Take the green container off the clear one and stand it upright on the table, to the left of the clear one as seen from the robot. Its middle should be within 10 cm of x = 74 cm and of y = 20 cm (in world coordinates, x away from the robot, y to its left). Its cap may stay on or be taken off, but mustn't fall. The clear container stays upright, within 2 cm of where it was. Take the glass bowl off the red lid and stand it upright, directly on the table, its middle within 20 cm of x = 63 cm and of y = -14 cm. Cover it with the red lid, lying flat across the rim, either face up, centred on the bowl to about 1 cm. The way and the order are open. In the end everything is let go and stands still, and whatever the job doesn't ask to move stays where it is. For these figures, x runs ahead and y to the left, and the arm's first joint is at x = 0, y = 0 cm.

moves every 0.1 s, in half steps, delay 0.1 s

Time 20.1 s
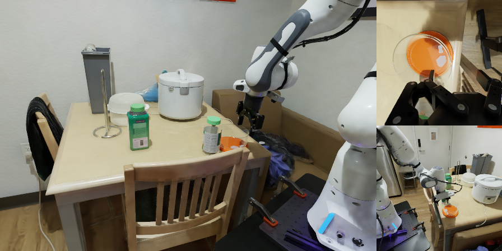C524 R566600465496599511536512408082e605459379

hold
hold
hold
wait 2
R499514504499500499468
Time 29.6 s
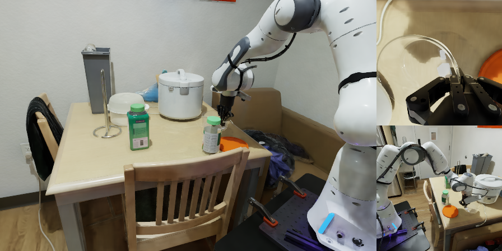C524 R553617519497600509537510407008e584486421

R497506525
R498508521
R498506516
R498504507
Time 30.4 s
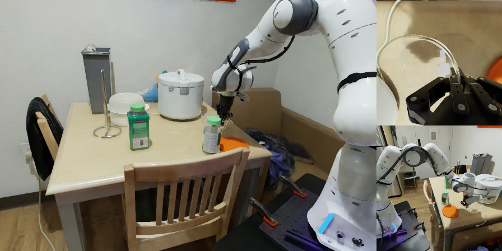C524 R552618523496599511536512408008e584488423

R501502496
R501502496
R501502496
R501502496
R501502496
R501502496
R501502496
R501502496
R501502496
R501502496
R501502496
R501502496
R501502496
R501502496
R501502496499500499540
R501500496499500499540
R501500496499500499540
R500500497500500500540
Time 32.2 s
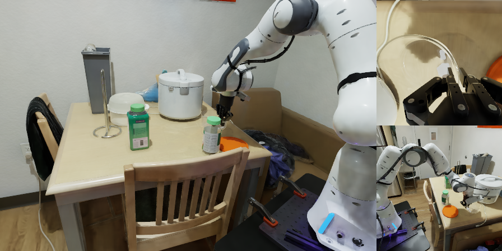C524 R552618523496599511536512408023e584488423

R501498499500500500540
R501498499500500500534
R501484499500500500525
R503470497500500500516
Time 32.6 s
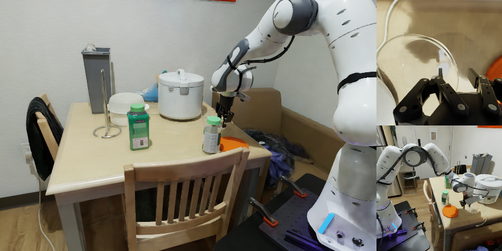C524 R552618523496599511536511408057e584487422

R503442494500500500508
R506416489
R507412479497514500500
R509416472496526499500
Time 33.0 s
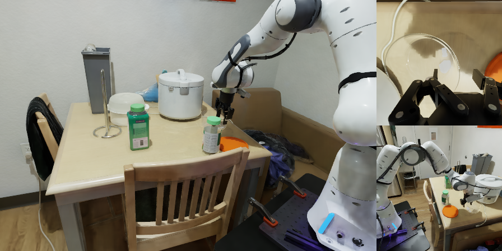C524 R552612523495599512536513408069e585485421

R509442466493540498500
R508468465493550498500
R506488466493554498500
R506496469493556498500
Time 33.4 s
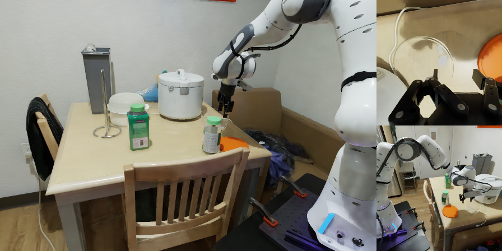C524 R552604520496599510516511402069e585480415

R505498473494558500500
R503494475494558500500
R503492475494560500500
R502490473494560500500
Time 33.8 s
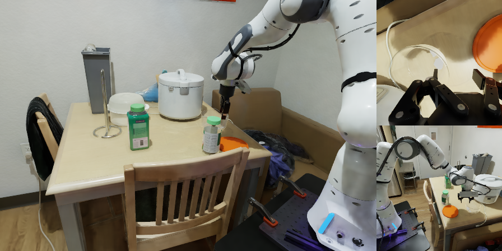C524 R551605517499600509489508401069e583479414

R502488473494560500500
R502488473493558501500
R502492473493558501500
R503494475493558501500
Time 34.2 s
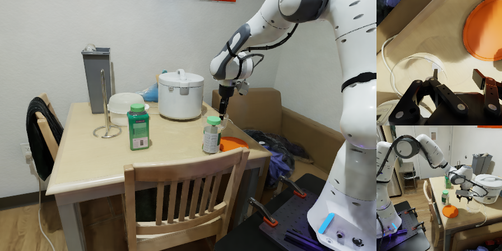C524 R551605514500600506462506408069e581479412

R503502475494558500500
R502508473494560500500
R500520475494560500500
R500528475494558500500
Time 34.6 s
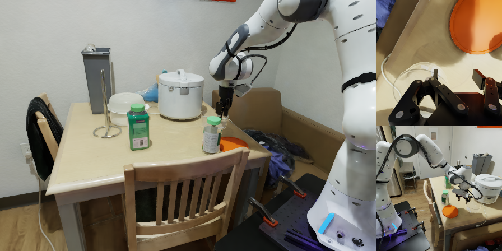C524 R550606511500600504441503419069e580479411

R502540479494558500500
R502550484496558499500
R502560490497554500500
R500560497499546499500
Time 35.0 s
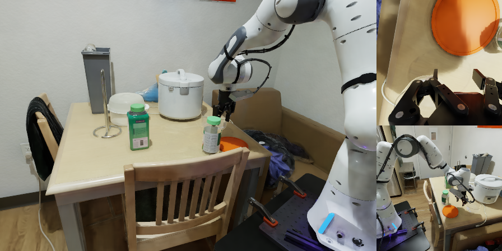C524 R550612506499600500419499441069e578480411

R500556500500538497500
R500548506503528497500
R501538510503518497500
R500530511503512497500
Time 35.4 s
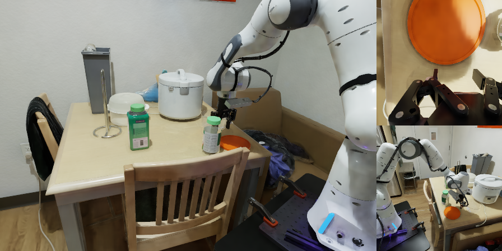C524 R550620504500600499412499453069e575483413

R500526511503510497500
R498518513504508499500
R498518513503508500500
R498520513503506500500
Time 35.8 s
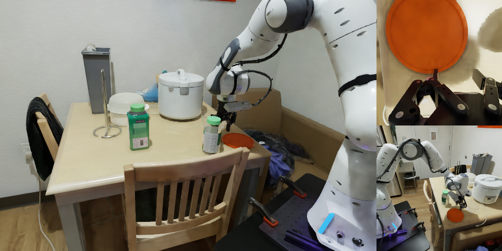C524 R550622504500600499411499455069e574485414

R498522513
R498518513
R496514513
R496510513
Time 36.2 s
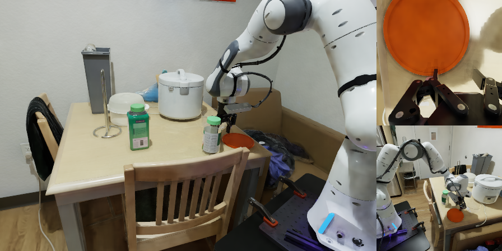C524 R551624504500600499410499456069e574486415

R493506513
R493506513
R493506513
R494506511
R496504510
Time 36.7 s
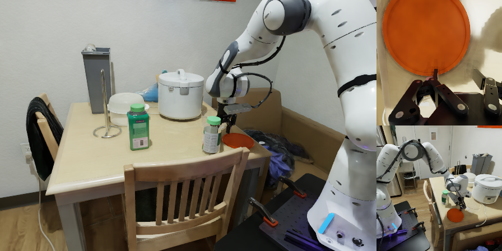C524 R551625504500600500410500456069e573486415

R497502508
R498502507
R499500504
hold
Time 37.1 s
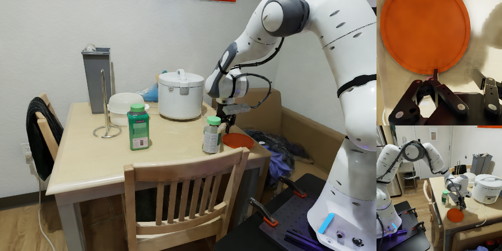C524 R550625506500600500410500457069e573487416

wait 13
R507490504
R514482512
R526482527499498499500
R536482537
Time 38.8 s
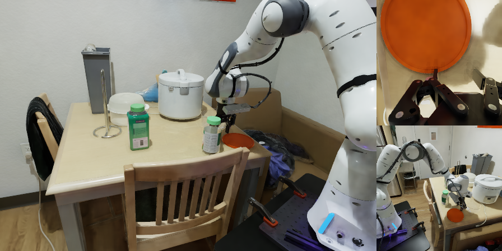C524 R550625507500600500409500458069e574487416

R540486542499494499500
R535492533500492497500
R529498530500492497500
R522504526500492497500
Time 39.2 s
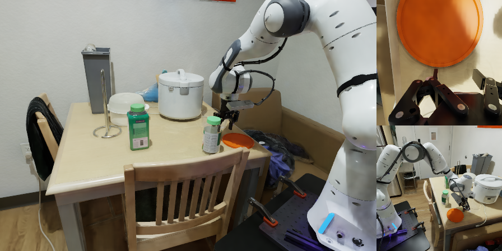C524 R555622511499600500409499458069e576487418

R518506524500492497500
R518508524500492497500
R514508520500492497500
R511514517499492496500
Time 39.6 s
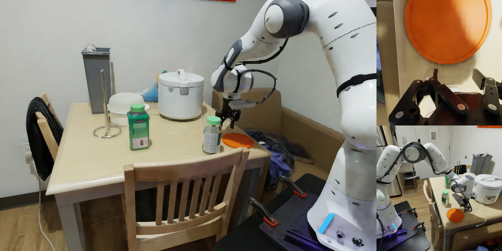C524 R558622514499600500410499457069e577488419

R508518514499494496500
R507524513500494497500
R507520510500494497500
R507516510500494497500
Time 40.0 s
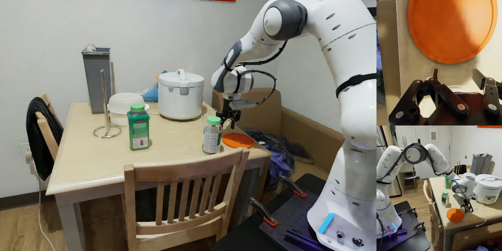C524 R559623515499600499410499457069e577489420

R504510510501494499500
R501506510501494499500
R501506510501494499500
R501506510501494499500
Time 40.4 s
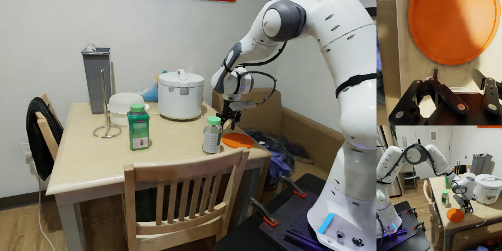C524 R559624515499600499410499456069e577490421

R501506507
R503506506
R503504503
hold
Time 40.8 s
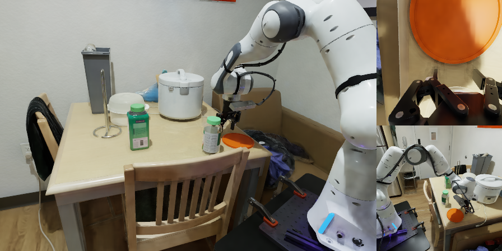C524 R559625516500600499411499455069e576491421

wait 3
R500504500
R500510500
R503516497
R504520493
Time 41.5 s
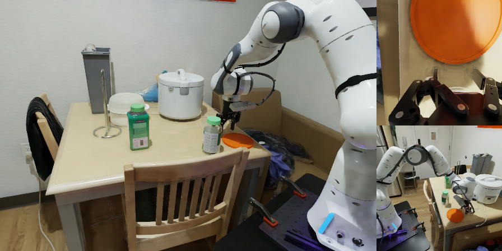C524 R559626516500600499411500454069e576491422

R507516482501498499500
R509510472
R511504459500494500500
R512500449500492500500
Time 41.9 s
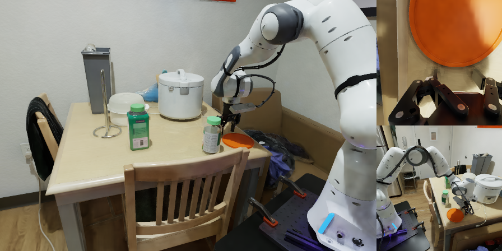C524 R560628515500600500412500453069e576492422

R514494437500490500500
R516492424500488500500
R521492416500490500500
R526492411500494500500
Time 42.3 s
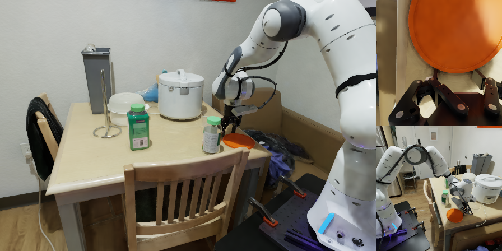C524 R561629511500600500414501449069e577490421

R523492425
R525492428497500500500
R525492434497502500500
R525492437
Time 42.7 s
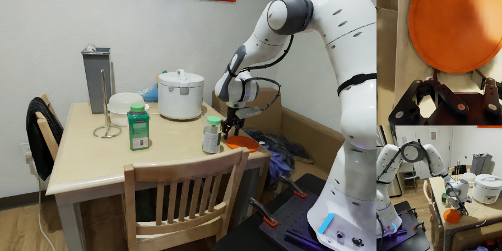C524 R563629503500600500415500448069e578485418

R519490448
R519490451500504500500
R518490455
R518490458500506500500
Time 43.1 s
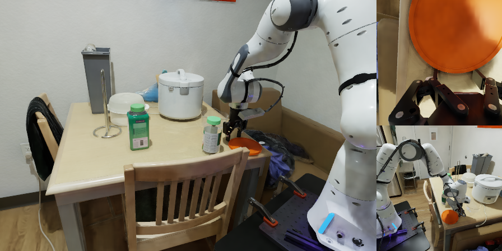C524 R565629500500600500414500448069e579484416

R518490458500508500500
R518490458500508500500
R519490459500510500500
R518490464500508500500
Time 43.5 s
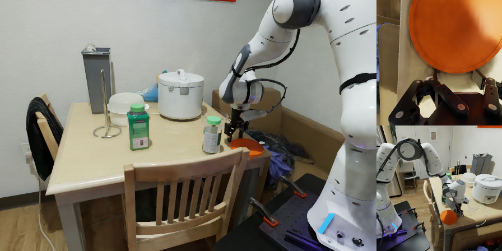C524 R567629497501600500414500449069e580482415

R513490468500508500500
R510490473500508500500
R510490476500508500500
R509490478500508500500
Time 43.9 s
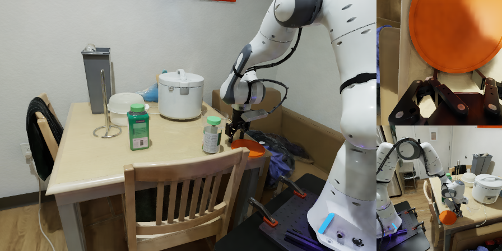C524 R568629496501600500414500449069e581481415

R509490478500508500500
R506490480501506501500
R503492486
R499492493
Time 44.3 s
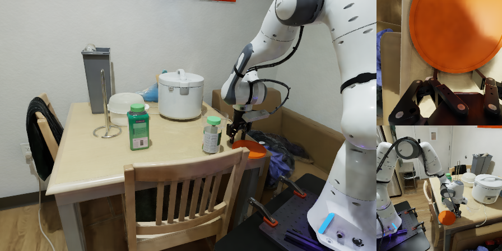C524 R569629494501600500413501451069e581480414

R499496499
R497498503
R499502504
R500504506
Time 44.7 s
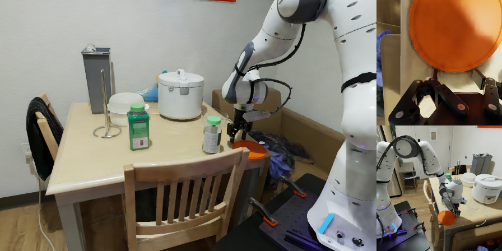C524 R569627493500600500412500452069e581479412

R500504506
R500504506
R500504506
R500504506
R499504504
R499504504
R499504504
R499504504
R499504504
R499504504
R499502504
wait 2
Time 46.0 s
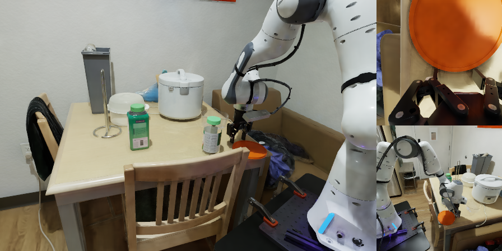C524 R569628493500600500412500452069e581480413

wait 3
R500486500499504501500
R499472501499506504500
R497444503498510510500
R499418501498516516500
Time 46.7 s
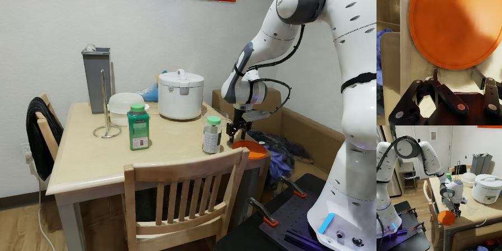C524 R568627494499600501412500453069e581479412

R507404487495524524500
R519398473495528530500
R535418453495532535500
R545440432495532538500
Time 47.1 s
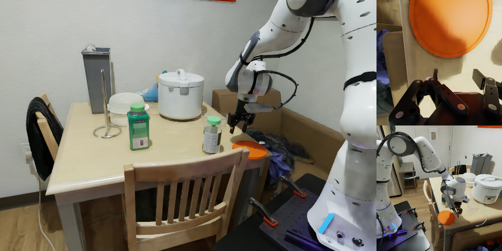C524 R570615497487599503407488466069e588474408

R551462418494534539500
R554472412495534538500
R553476413496534540500
R550474416498532538500
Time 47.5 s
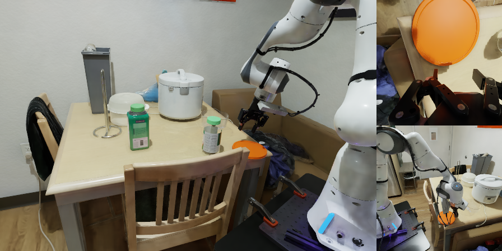C524 R578613489469595506406470484069e597469404

R547472416499532540500
R545470420499532540500
R544470422498532541500
R545468423498534541500
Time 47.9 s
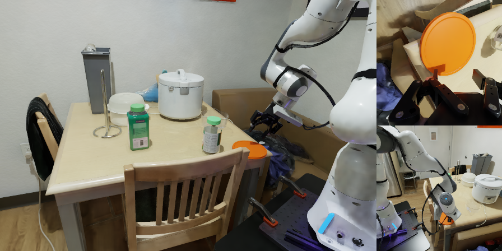C524 R587612480453587512412452501069e604466399

R547468425498534541500
R548468426501534541500
R542476432501534541500
R534484437501532538500
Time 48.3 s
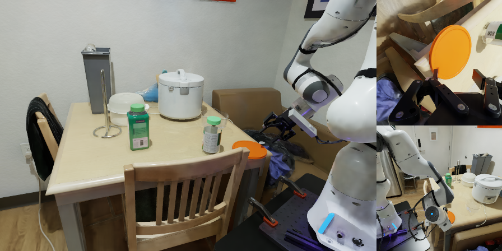C524 R594611473442579520422439515069e609464396

R522490448501524530500
R511500462500518523500
R501506472500512517500
R495512480498510516500
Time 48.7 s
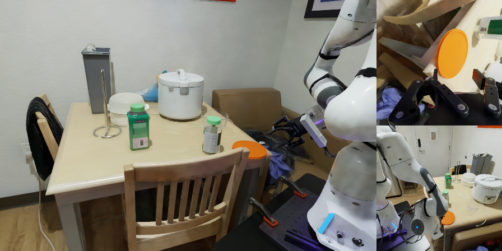C524 R600611468435570529434429523069e613464396

R496518482498508513500
R497516483498506510500
R499516484498504510500
R499514487498504510500
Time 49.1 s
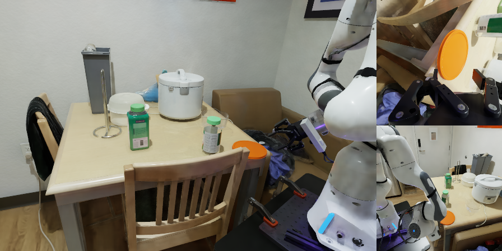C524 R599614466433567532438426526069e613465399

R499514490500504508500
R499512493498504507500
R499506496500504506500
hold
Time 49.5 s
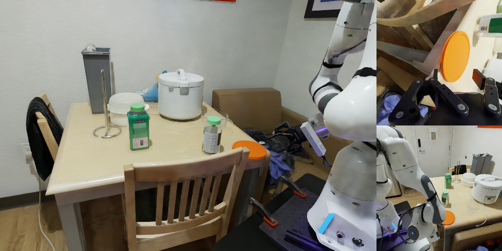C524 R599616466432566533440425527069e614466401

hold
R500496497
R499496496
R500496497
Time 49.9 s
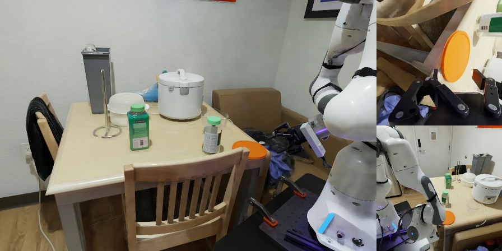C524 R599616466432565533441424527069e614467402

R501498496
R501498496
R499500496
R499500496
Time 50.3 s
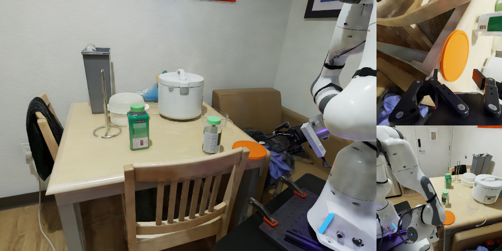C524 R599616466431564534442423527069e614467402

R497500494
R499500496
R499500496
R499500496
R499500496
R499500496
R499500496
R499500496
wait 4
R499510501499500501470
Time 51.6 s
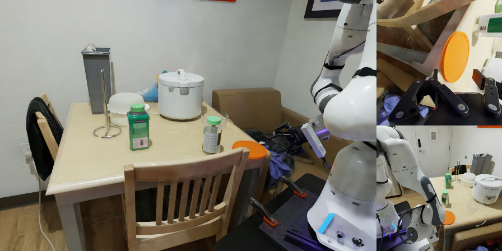C524 R599616465431564533442423527069e614467402

R496522501499500501470
R494536503499500499472
R494546506499500499482
R493544513501500499491
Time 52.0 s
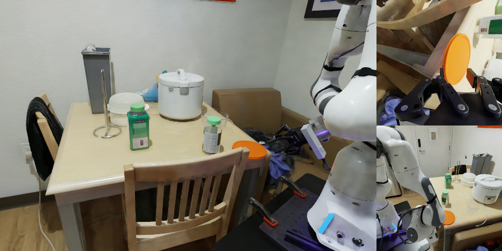C524 R599618463430565532442424529039e614468404

R490542521
R488538525
R488534525
R491526525
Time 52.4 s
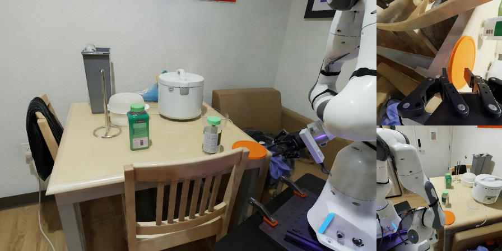C524 R598623463430564531442424529039e613470408

R490522524
R488522525
R490518524
R487518524
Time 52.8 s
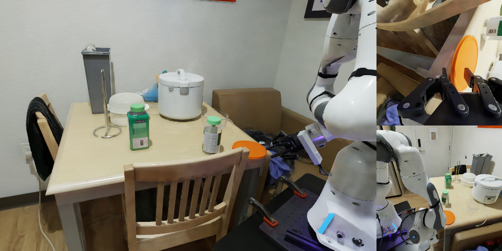C524 R597625464430564531442424529039e612472411

R487518524
R488516522
R493514521
R494512520
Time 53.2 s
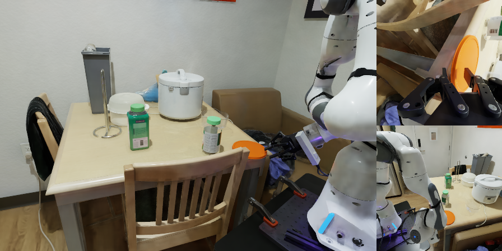C524 R596625465430564531442424529039e612473412

R495510518
R495510518
R495510518
R497510514
